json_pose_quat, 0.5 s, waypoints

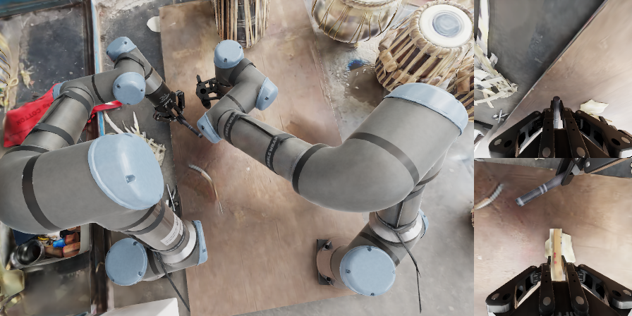R 502 69 42, -6 6 -100, 94 33 -3, 26. L 464 235 50, -28 -36 -89, 77 -64 1, 15. Camera 82 -3 968, 26 4 -97, 3 -100 -3
{"right": {"position": [0.502, 0.069, 0.042], "rotation": [0.041, -0.579, -0.814, -0.008], "gripper": 0.026}, "left": {"position": [0.464, 0.235, 0.050], "rotation": [0.106, 0.881, 0.412, -0.208], "gripper": 0.015}}

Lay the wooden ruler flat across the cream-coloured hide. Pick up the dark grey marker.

{"right": {"position": [0.514, 0.079, 0.036], "rotation": [0.041, -0.573, -0.818, -0.008], "gripper": 0.000}, "left": {"position": [0.464, 0.239, 0.053], "rotation": [0.118, 0.855, 0.461, -0.205], "gripper": 0.000}}
